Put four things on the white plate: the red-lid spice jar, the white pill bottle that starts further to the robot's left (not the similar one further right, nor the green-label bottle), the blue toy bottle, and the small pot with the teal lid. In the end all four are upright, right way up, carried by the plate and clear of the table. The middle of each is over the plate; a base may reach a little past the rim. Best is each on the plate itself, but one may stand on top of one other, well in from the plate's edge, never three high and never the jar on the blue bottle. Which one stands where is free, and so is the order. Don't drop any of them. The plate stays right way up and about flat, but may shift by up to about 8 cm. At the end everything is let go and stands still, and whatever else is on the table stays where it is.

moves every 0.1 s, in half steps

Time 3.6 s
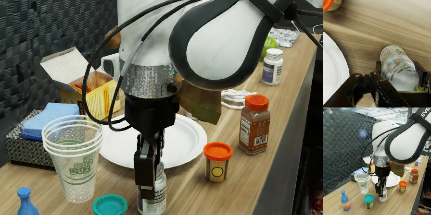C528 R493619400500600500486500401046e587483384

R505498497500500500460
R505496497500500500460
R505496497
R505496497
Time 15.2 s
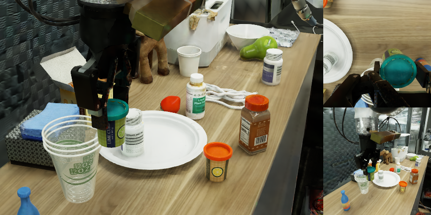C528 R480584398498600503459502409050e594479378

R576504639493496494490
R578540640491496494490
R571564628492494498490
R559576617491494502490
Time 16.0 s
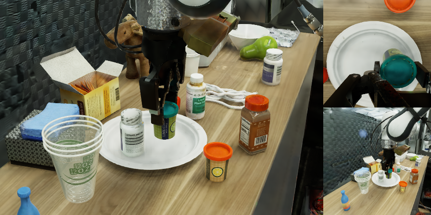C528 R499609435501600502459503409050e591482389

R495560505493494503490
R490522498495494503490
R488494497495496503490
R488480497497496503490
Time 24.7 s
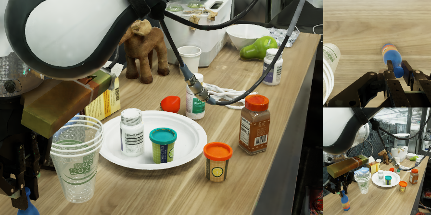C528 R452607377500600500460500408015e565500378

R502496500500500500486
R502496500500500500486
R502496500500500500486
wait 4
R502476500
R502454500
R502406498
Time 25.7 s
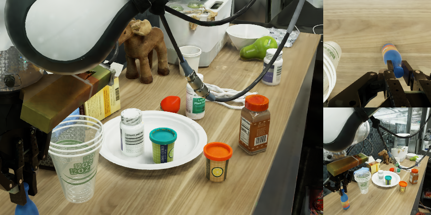C528 R451604378499600500460500408015e566499378

R505366497
R510334500
R514318501
R529328529495498495490
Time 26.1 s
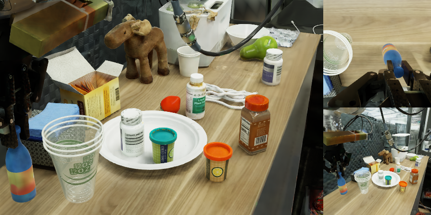C528 R451581380498600503459502409015e571494378

R539346555495498495490
R556390594493496494490
R566428621491496494490
R575466637491496496490
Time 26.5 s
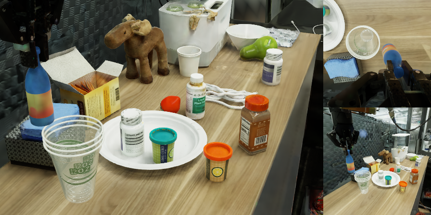C528 R457562396498600504458503409015e578488380

R582492642491496496490
R587504639491494496490
R587506637491494496490
R582504634492494500490
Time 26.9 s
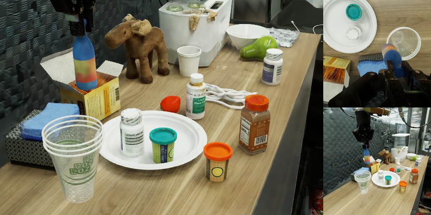C528 R470562422501600503458503409015e584486386

R580502634492494500490
R575502635493494503490
R571504636493494505490
R568522633493494505490
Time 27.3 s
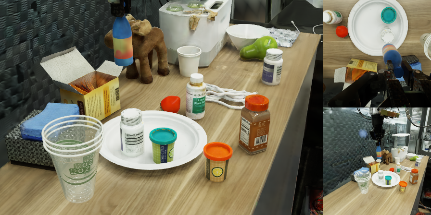C528 R482562447502600503458504409015e589484391

R562540630493494505490
R545586596493494505490
R525628565493494505490
R497662514493494505490
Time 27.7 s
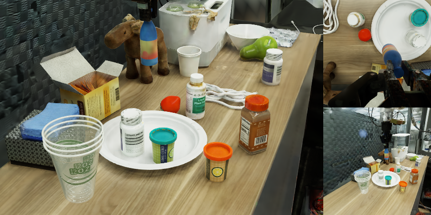C528 R492573464502600502458503409015e590486396

R480678479493494503490
R473656462495494503490
R474628460495496505490
R478576471497498505490
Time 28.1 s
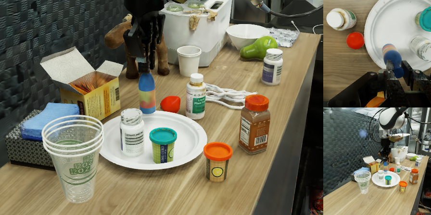C528 R490596461502600501461502408015e585489399

R483534482
R486508489
R485498493
R488498491
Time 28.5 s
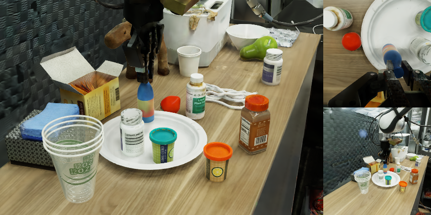C528 R490599460501600501461502408015e584490399

R488498491
R490500492
R491500494
R495500497
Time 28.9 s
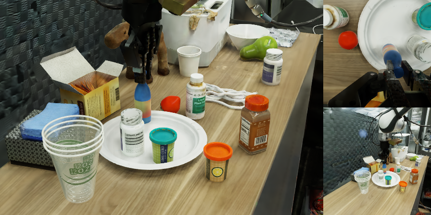C528 R489599459500600500460500408015e584490399

hold
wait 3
R497512505
R492524509
R492534509
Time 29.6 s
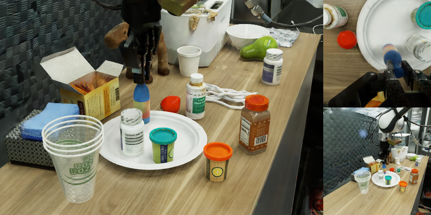C528 R488600459499600500460500408015e584490399

R492542509
R494542507
R494536507
R497528505
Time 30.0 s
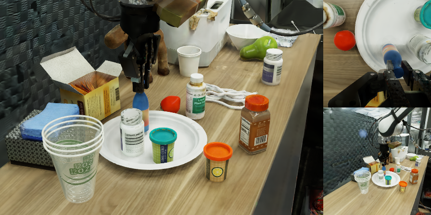C528 R488604459500600500460500408015e582492400

R497520505
R497514503500498498521
R497512503500498498521
R497510503500498498521
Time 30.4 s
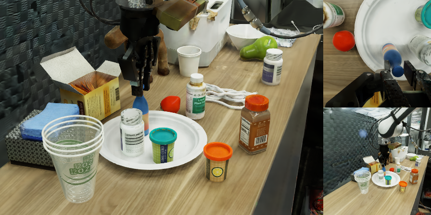C528 R488606459500600500460500408027e582493401

R497510505500498500513
R497486505500498500540
R499464506500498500540
R540448494500498498540
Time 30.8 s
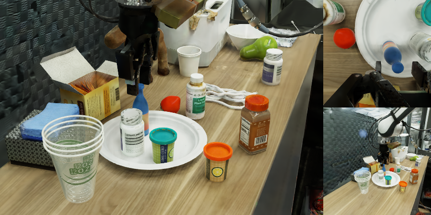C528 R486604460499600501460500408051e583492400

R586438480498498498537
R641450463497498495529
R679464448497498495521
R699482438497498497513
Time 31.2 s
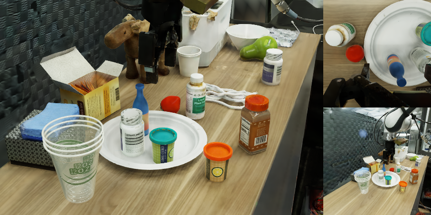C528 R501598458500600500460500408081e592485395

R705494433498498500505
R703502431
R697504432
R668502440
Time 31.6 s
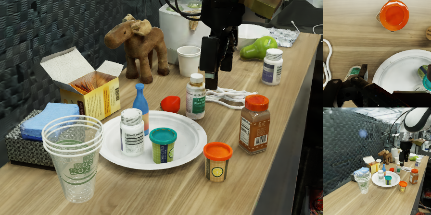C528 R527599451502600499460500408084e607476386

R640498446
R592494461
R553494473
R528494484
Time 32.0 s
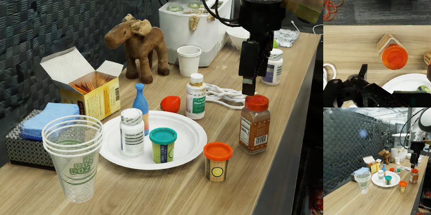C528 R540599446501600499460499408084e617473380

R516498491
R511498496
R511500496
R509498498
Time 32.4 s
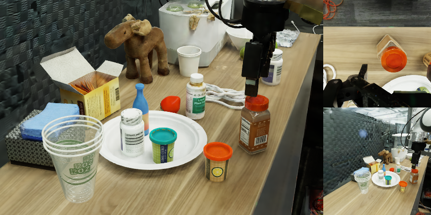C528 R541599446500600499460499408084e618473379

R509496498
R504496499
hold
hold
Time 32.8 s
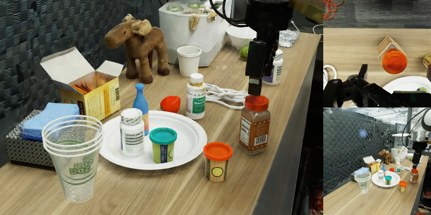C528 R542598446500600500461500408084e620473378

hold
hold
hold
hold
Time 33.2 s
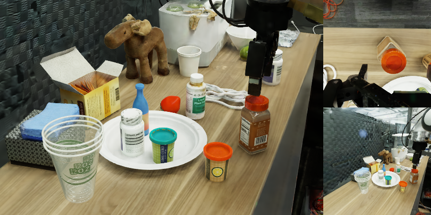C528 R542598445500600500461500408084e620473378

R500522502
R500544500
R500556500
R498562502
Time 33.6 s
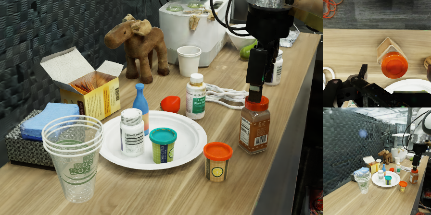C528 R542603445499600500461500408084e618473379

R495548503
R495530505
R495516505
R495508505
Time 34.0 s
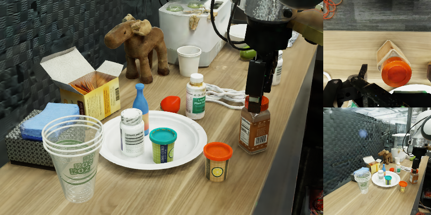C528 R543607445500600500461500408084e616473381

R495506505500502500460
R495506505500502500460
R495506505500502500460
R495506503500502498460
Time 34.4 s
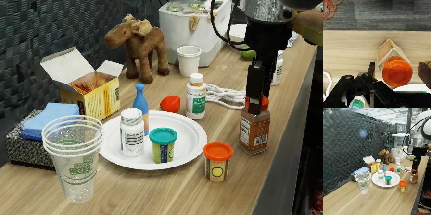C528 R542607445499600500461500408059e616473381

R495504503500502498460
R495500503500502500460
R495498503500500500460
R498498502500500500460
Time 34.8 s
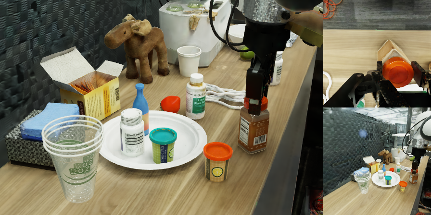C528 R542608446500600500461500408043e615474382

R498498500500500500460
R500498500500500500460
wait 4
R498478498
R498456498
R469422503
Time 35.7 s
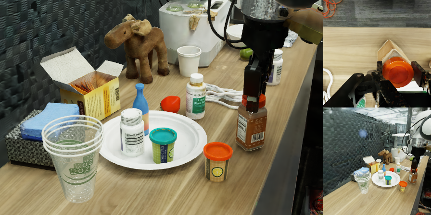C528 R541606447499600500461500408043e615474382

R441392506
R395400512
R359422519
R340470523
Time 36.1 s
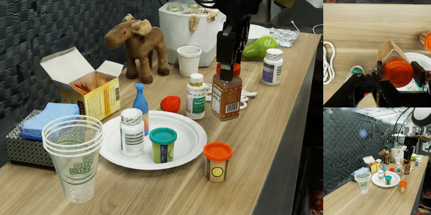C528 R526591449497600502461501408043e612474382

R328514529495500495490
R363558528493502492490
R400582528493502492490
R446568521495500493490
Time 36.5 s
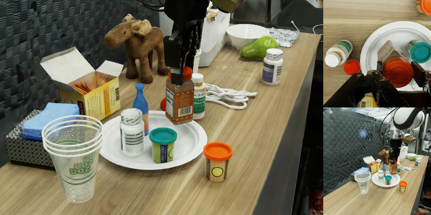C528 R506597451498600500461500408043e598480391

R474538517
R487508512
R494492507
R499488504
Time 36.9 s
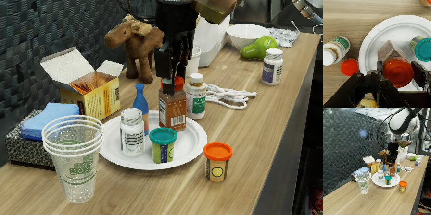C528 R503601453499600499460499408043e594483394

R502490500
R504494499
R506496499
R507496497
R507496497
R507496497
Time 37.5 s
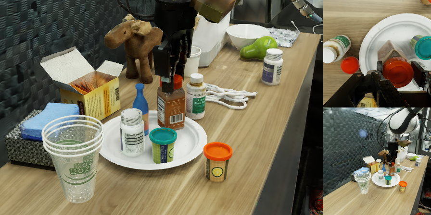C528 R503600453499600500461500408043e594483394

R507496497
R506498499
R504498499
R504500499
